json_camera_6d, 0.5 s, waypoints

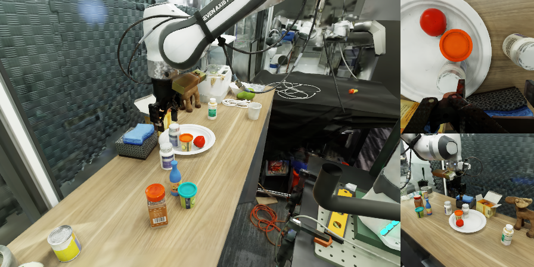R -106 -28 717, 0 84 54, -45 48 -75, 69. Camera 470, 0 -85 -52
{"arm": {"position": [-0.106, -0.028, 0.717], "rotation": [0.892, 0.243, -0.380, -0.451, 0.477, -0.754], "gripper": 0.069}}

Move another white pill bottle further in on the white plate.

{"arm": {"position": [-0.108, 0.010, 0.666], "rotation": [0.891, 0.234, -0.390, -0.455, 0.463, -0.761], "gripper": 0.070}}
